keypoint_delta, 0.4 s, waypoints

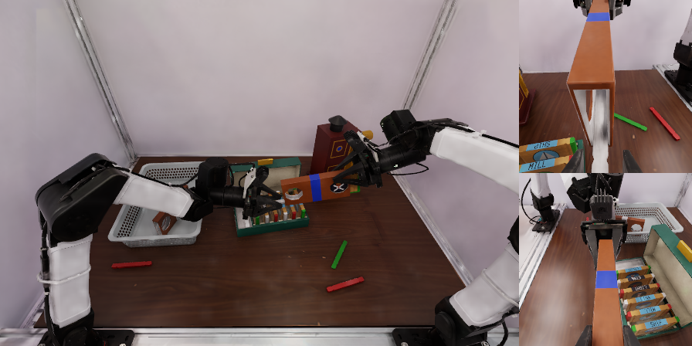R 195 397 473, -91 41 0, 0 0 100, 21. L 47 486 470, 99 15 0, 0 3 -100, 30. Camera 659, 0 63 77, 100 0 0

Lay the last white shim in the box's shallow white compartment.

R500500500500500521500500479 L501502501501502499499504508
